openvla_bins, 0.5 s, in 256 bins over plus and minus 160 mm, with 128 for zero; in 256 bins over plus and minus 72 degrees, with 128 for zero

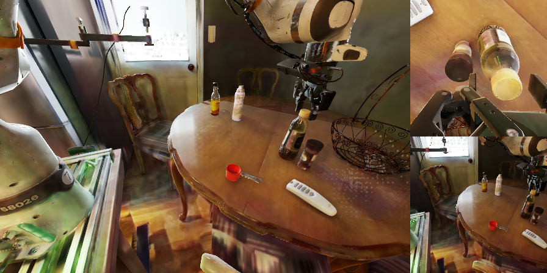R 351 -80 514, 10 82 56, -11 -55 83, 66. Camera 412, 1 -84 -55

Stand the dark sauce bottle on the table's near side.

128 128 128 128 128 128 0
